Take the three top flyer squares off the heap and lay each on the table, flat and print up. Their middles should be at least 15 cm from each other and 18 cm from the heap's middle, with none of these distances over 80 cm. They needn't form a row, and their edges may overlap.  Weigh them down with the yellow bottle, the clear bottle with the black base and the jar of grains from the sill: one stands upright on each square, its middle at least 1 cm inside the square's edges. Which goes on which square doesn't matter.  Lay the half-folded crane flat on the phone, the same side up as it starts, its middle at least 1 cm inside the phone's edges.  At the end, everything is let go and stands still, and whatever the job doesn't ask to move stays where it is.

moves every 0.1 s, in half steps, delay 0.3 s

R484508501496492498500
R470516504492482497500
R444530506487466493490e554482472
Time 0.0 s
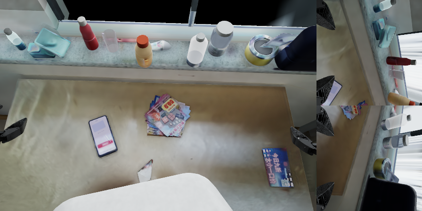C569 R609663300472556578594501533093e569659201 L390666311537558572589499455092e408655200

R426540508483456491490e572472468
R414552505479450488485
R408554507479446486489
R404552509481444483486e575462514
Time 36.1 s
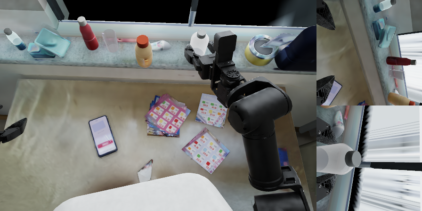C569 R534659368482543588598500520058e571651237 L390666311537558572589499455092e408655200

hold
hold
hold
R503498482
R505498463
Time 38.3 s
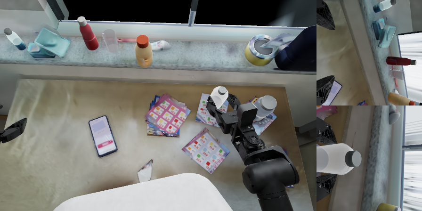C569 R557699337482542589598500520058e581654195 L390666311537558572589499455092e408655200

R496508500500500500524
R498502500500500500522
R500506498498500500510
R498506498
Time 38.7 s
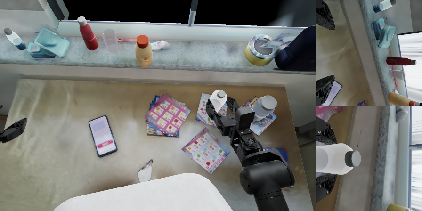C569 R557703336482542589598500520072e581654195 L390666311537558572589499455092e408655200

R498504498
hold
hold
hold
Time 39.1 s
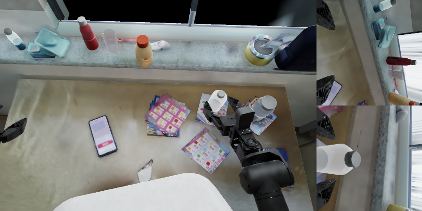C569 R557703336482542589598500520081e581654195 L390666311537558572589499455092e408655200

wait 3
R505488482
R507476463
R512460443
R507446431
R473430458
R441424491500496498500
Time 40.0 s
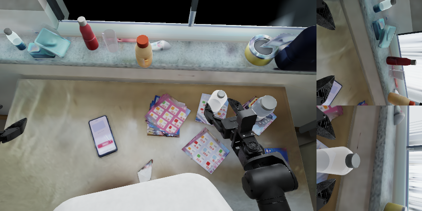C569 R557699330482542589598500520081e582652190 L390666311537558572589499455092e408655200

R411408517502494502500
R402400528504496502500e456534552
R388400535504494502500e441540569
R385406537504494502500
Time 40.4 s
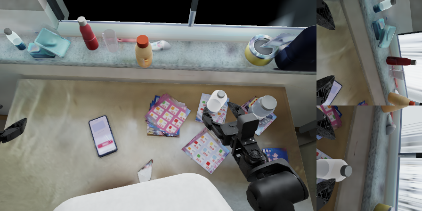C569 R548685325481544588598500521081e581652188 L390666311537558572589499455092e408655200

R379420542506494502500
R369434540504494502500
R371458538502494500500
R373470540502494502500
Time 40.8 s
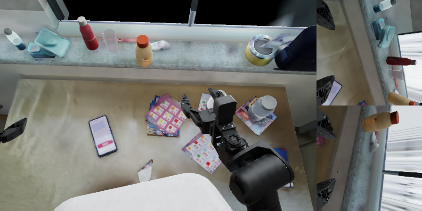C569 R526668332478543588597500524081e570658202 L390666311537558572589499455092e408655200

R394488530500494500500
R412492525e472492556
R443498518e497492542
R461498513502496500500
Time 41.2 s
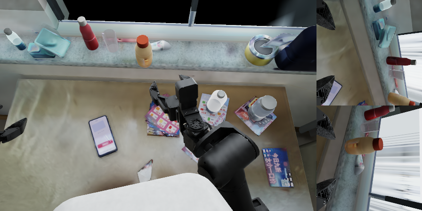C569 R504663338476542587596500527081e558660216 L390666311537558572589499455092e408655200

R487502507
R498504502
R502502502
hold
